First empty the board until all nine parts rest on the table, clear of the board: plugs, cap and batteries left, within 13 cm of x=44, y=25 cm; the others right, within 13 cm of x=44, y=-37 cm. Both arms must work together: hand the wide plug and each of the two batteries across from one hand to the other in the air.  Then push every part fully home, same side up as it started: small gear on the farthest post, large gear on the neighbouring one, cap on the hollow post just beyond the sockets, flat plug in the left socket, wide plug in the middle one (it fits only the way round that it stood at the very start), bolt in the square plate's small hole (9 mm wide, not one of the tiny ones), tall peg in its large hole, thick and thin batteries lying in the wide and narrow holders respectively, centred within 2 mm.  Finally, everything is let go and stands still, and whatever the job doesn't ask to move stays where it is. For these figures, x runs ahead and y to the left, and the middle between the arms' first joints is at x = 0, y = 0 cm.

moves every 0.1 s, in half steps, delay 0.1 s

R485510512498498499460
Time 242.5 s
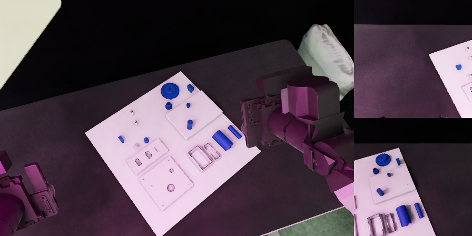C562 R544639319478568570596500529074 L425638278478567571595499531073

R472522522496496499460
R442544546492492497473
R417568565487488494495
R397588582484486492512
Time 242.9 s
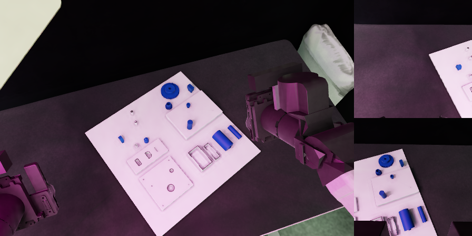C562 R539641322476569568595500533029 L425638278478567571595499531073

R391592588484486492500
R389588592485488493500
R389584592487488494500
R396580585489488494500
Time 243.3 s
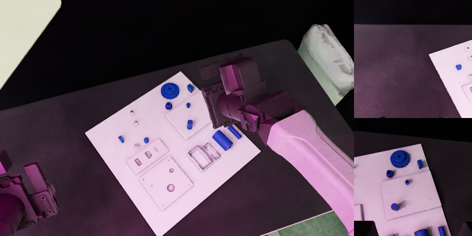C562 R518657338473577558590500543033 L425638278478567571595499531073

R403582577487488494500
R415578564487488494500
R423578552484488492500
R439578532482490492500
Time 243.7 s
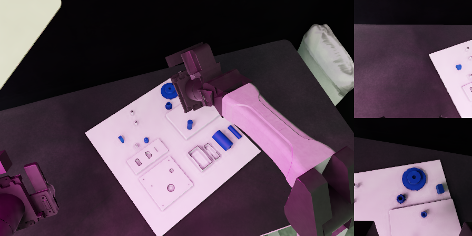C562 R504665351471578555588500547033 L425638278478567571595499531073

R449578521480490489500
R463578504479490489500
R473576499479490489500
R487570487480492489500
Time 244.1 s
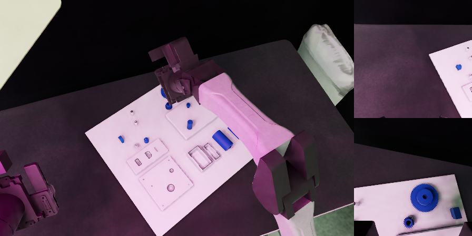C562 R494672360469580552586500550033 L425638278478567571595499531073

R498566480482494490500
R504556476484496491500
R503550478486496491500
R503550478488496492500
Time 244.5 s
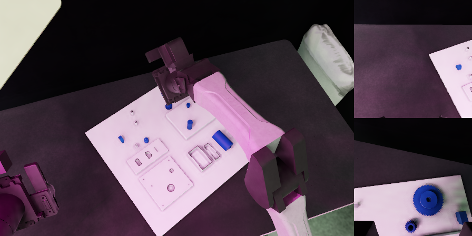C562 R493674360470581551586501551033 L425638278478567571595499531073

R503550478488496492500
R503550478488496492500
R503550478488496492500
R504546482488496492500
R504538487489496494500
R506524489493498496500
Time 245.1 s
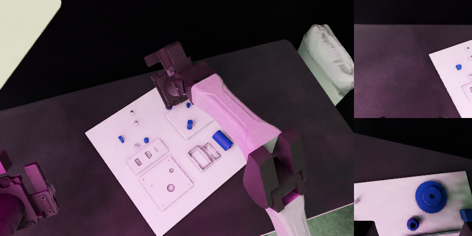C562 R493679358471583547585500552033 L425638278478567571595499531073

R504508495
R503494499
R499490502
R499490502
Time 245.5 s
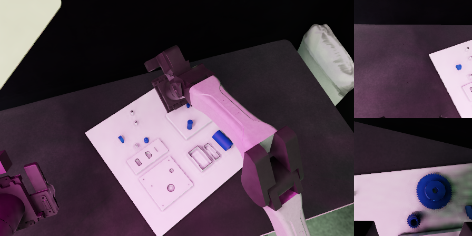C562 R494681357472585545585500553033 L425638278478567571595499531073

R499490502
R499490502
R499490502
R499490502
R499490502
R499492502
R491496514
R485504527
R480512534503500503500
R478532533
R491550516
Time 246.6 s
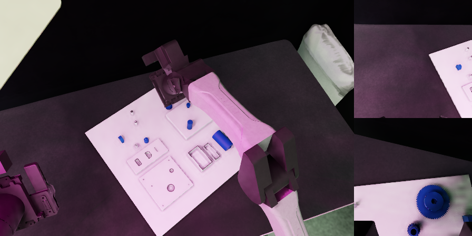C562 R491678361470582548585500553033 L425638278478567571595499531073

R495554509
R499540502
R499526504
R499524504
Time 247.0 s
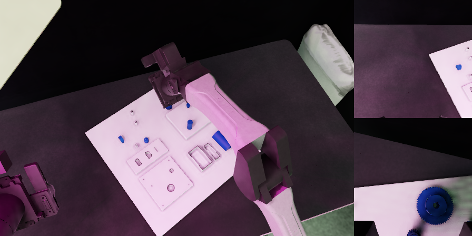C562 R491682361471583547585500553033 L425638278478567571595499531073

R499524504
R499524504
R499524504
R499524504
R499518504
R496508505
R496496505
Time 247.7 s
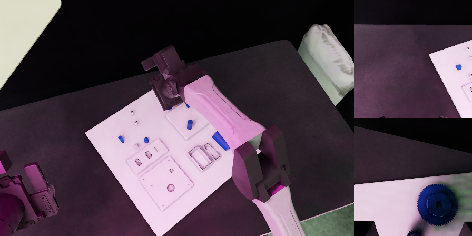C562 R491686361472585544585501553033 L425638278478567571595499531073

R496490507
R498490506
R499492504
R499492502
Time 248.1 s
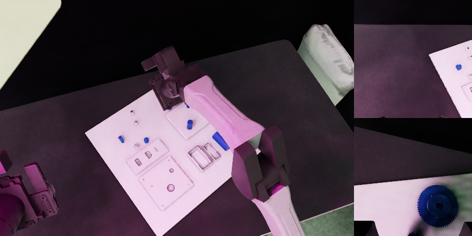C562 R490686362471584545585501553033 L425638278478567571595499531073

R497492501
R498494499
R500494500
R503496499
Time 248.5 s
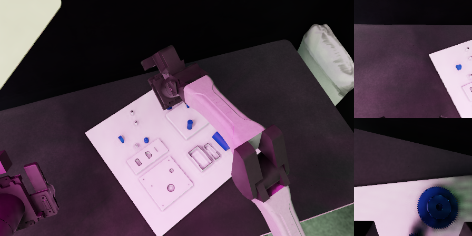C562 R490686362471584546585501553033 L425638278478567571595499531073

R501496498
hold
R501496498
hold
R502496501
R502496501
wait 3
R501496498500500500467 L515512513496500499460
R501496498500500500467 L531524527494500498460
R501496498500500500480 L558548555487498496469
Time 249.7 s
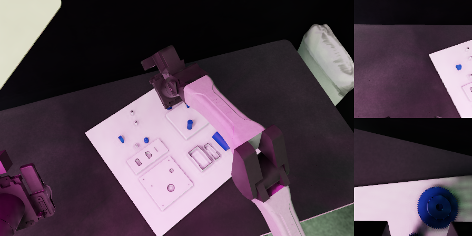C562 R490686362471584546585501553017 L426638278478567571595499531049

R501498498500500500489 L578568577481496494490
R501498498500500500489 L590584596477492492509
R501498498500500500489 L595588601475486492500
R501476498 L594586603477484492500
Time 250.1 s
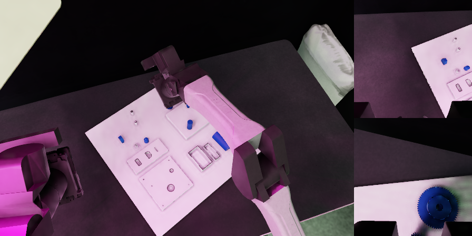C562 R490686362471584546585501553013 L443651292484577562596499526028

R501454498 L594584603479482493500
R516414503507504504490 L592584592477484492500
R530390506514506509490 L589586580475484494500
R582422500509516505490 L580582565472486495500
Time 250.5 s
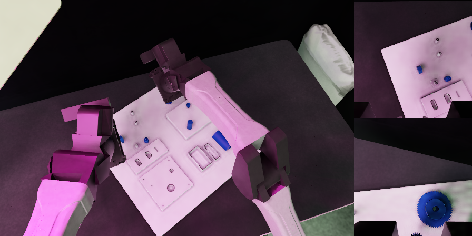C562 R490676362469582549585501553013 L460662311485583554596498529028

R629446505505524504490 L571580553472488495500
R662488520501532503490 L559574537473490497500
R669520536500536500490 L550572527473490497500
R654538532498534499490 L538566513475492500500
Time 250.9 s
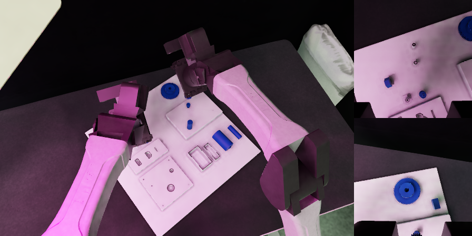C562 R513669362475582552591501541013 L472671324487587548595497532028

R632542523496528499490 L532564504477494501500
R608534517498524499490 L516558489478494501500
R595524519502520501490 L506554481482496503500
R570528517506516500490 L501544479484496503500
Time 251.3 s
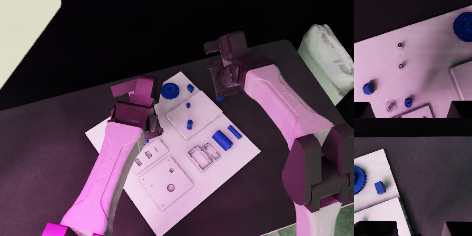C562 R534677364485585550596501527013 L476676327487589544594498534028

R556536516506512500490 L498536480487496502500
R532542513506508500490 L498536480487498502500
R513544513506504500490 L499536483489498503500
R504536512506502500490 L497536482489498503500
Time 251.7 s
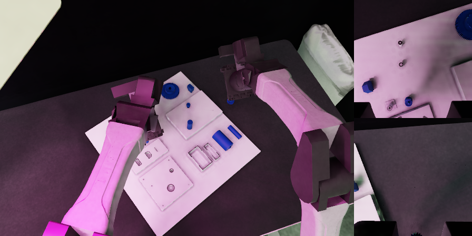C562 R540682364487585551597501522012 L476676327487589543594497534028

R503530511 L497536482489498503500
R503528509 L497534482489498503500
R504530508 L499530485489498503500
R505530504 L500520487493500502500
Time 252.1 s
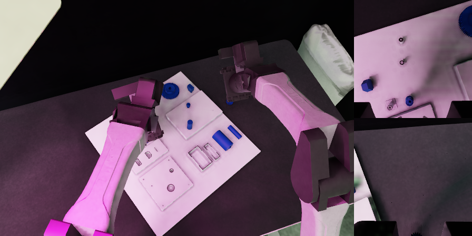C562 R540684365487584553597501522012 L476678326486590541594499535028

R504528501 L500508494
R504526501 L500494500
R504526499 L502486507
R504526499 L499484508
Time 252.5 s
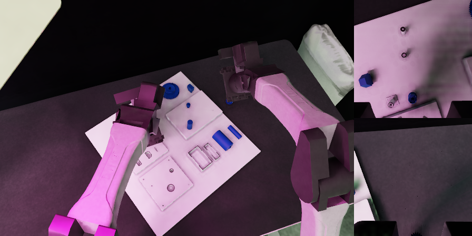C562 R540684366487583554597501522013 L475682323485592537594501535028

R504526499 L502486507
R505524497 L502486507
R505520497 L502486507
R504518499 L502486507
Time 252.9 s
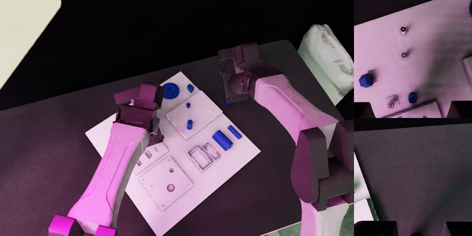C562 R540685366486583554597501522013 L475682323485592537594501535028

R504514499 L502486507
R504512499 L502486507
R504508499 L502486507
R504502499 L500486506
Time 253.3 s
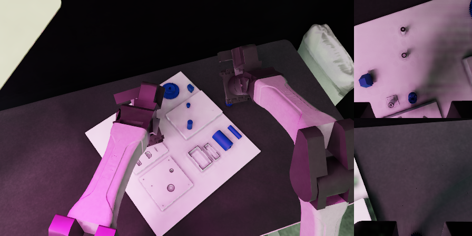C562 R540687366487584553598501522012 L475682323485592537594501535028

L500486506
L501488504
L501488504
L499490502
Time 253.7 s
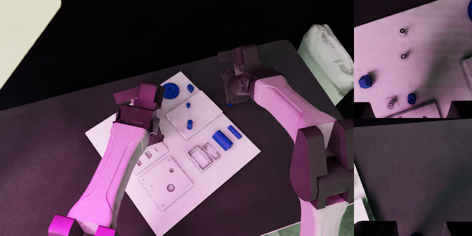C562 R541687366487584553598501522012 L476682324485591538594501535028

L499494502
hold
hold
hold
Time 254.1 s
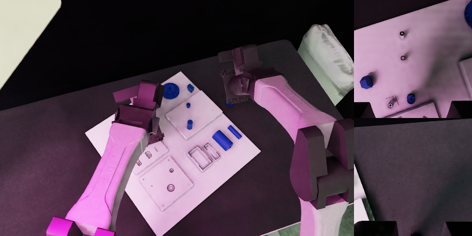C562 R541687366487584553598501522012 L476680324486591539594500535028

hold
R498496499500500500524 L491508514497500501500
R498494499500500500524 L484512528496500501500
R498492499500500500523 L482530530
R498492499 L480568515489500503500
R498468499 L477596488477498505500
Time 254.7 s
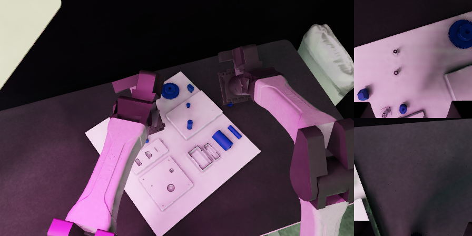C562 R541687366487584553598501522037 L477674331487588546594496534028

R496446501500498500500 L480598485478498503500
R470414509506486502500 L484584484482500503500
R442384521511476506500 L488566485485500501500
R406404528515462507500 L489554490489500503500
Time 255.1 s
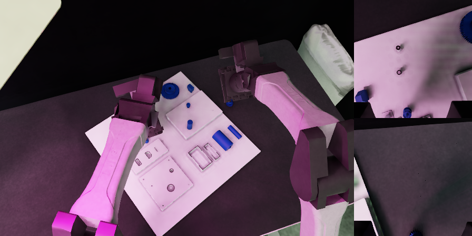C562 R540682367487584553597501522036 L475681330486590541594499535028

R380438525516450508500 L489544494491500501500
R367490513511444506500 L489544494489500501500
R372524504505444504500 L488544492489498501500
R393526511507450504500 L491544491489498501500
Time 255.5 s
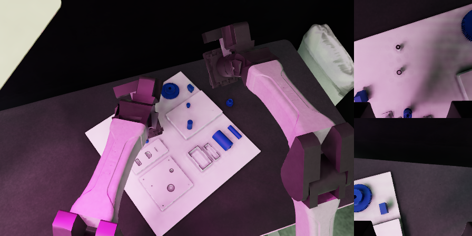C562 R523673372472578556590501544036 L475682330485590541594499535028

R408508522513456506500 L494538492491500501500
R429496525516466508500 L498524493494500500500
R441494525516474508500 L503508497
R458496518513482506500 L504498499
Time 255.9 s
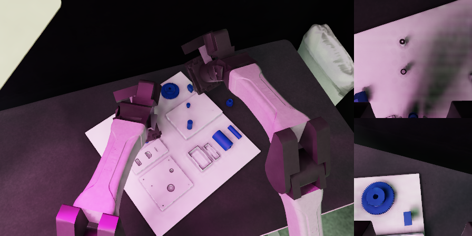C562 R515679373463577551582502557036 L473687329484592537593502535028

R465502511511486506500 L502494501
R470498509509490505500 L502494501
R473494506507490504500 L502494501
R477494501505492504500 L502496501
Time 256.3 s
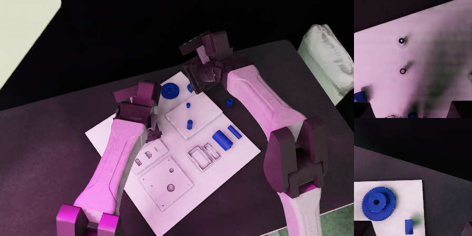C562 R513679375460575553581501559036 L473688329485592537594501535028

R477496499503492503500 L502496501
R477496499503492503500 L502494501
R478496497501492503500 L502496501
R480498497501492503500 L502496501
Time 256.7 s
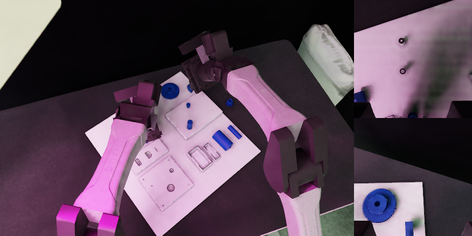C562 R512679375459574553580501560036 L473688329485592537594501535028

R486498497 L502496501
R493496502 L500496500
R499494504 L500496500
R503494505 L500496500
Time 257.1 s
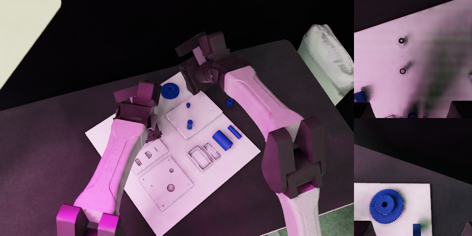C562 R509680374457574551578502563036 L473688329485592537594501535028

R503494505 L500496500
R503494505 L500496500
R503494505 L500496500
R503496505 L500496500
R501498503 L500496500
L500496500
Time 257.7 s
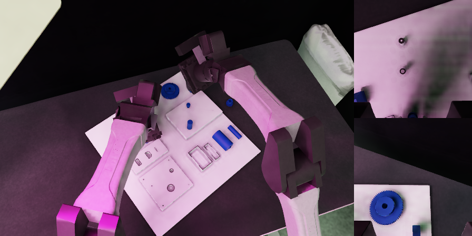C562 R509679375457574552578501563036 L473688329485592537594501535028

L502496501
L501494503
L501494503
R492506510500498500495 L501494503502500501472
R485510520500494500495 L501494503502500501472
R482518523501492498500 L499494502502500501485
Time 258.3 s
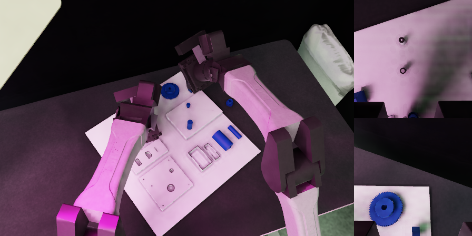C562 R509679376456573553578501563030 L473688328485592537594501535013

R485524514497490497500 L499494502500500500490
R493528496493492496500 L499494502500500500490
R497528489492494497500 L499494502502500501490
R499520483492496497500 L499474502
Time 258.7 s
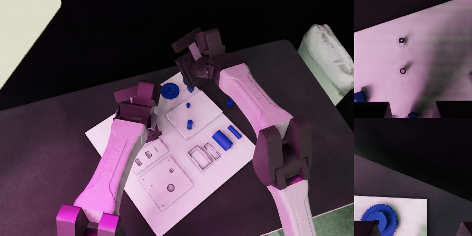C562 R506682381455572553576499566031 L473688329485592537594501535011

R499514483494496498500 L498454499504500499491
R501514484494498498500 L474424489511504497491
R501514484494498498500 L452406473516508497491
R501514485494498498500 L411434451511514499491
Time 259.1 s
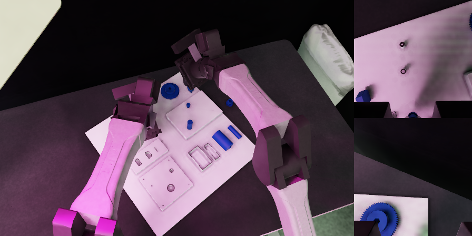C562 R506682381455572552575500566031 L472680326486591539594500534011

R500508487 L377472451509518499491
R499506489 L368520452502520501491
R499504489 L377556452495524503491
R499500491 L401562461493526502491
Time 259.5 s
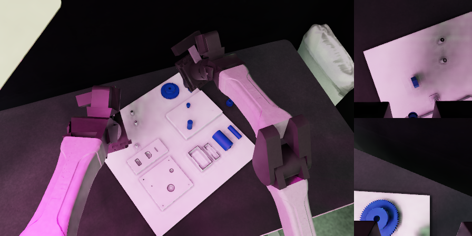C562 R507684380455573551575500566031 L450676316487590541595500530011

R497494495 L421550465496528501491
R497490497 L435532474500526500491
R498490499 L443522481504522501491
R500490500 L457522490504518501491
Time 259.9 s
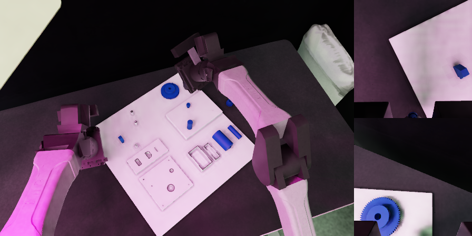C562 R506685379455574550575501567031 L439684309491593537598501522011

R502490501 L472530495504514501491
R502490501 L488532498503510499491
R502490501 L496532499501506498491
R501490503 L497526501
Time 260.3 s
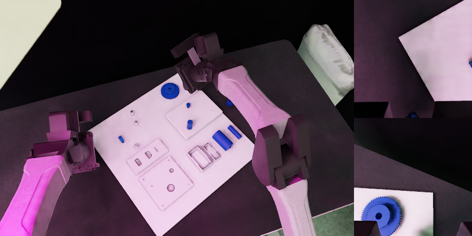C562 R506685379455574550574501567031 L435687308492592538599502516011

R501490503 L497526501
R501490503 L497526497
R501490503 L496528492
R499490502 L496526492
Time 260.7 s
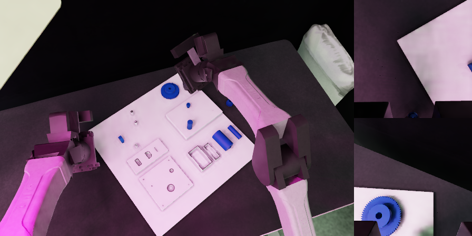C562 R506685379455574550574501567031 L435687309492591540599501516011

R499490502 L496524492
R501490503 L497524491
R499492502 L497524491
R499496502 L497524491
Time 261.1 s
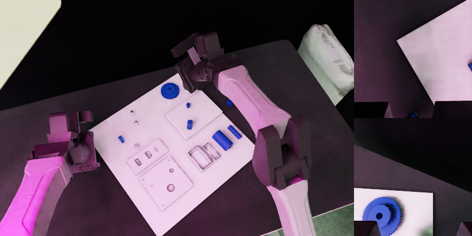C562 R506684379455574550574501567031 L435688309493591540599501515011

L497518495
L501514498
L503514499
L503510499
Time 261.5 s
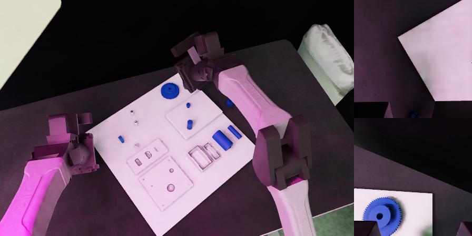C562 R506684379455574550574500567031 L434689308493592539599501515011

L503506499
L501504498
L501504498
L501504498
L503504499
L501504498
L501504498
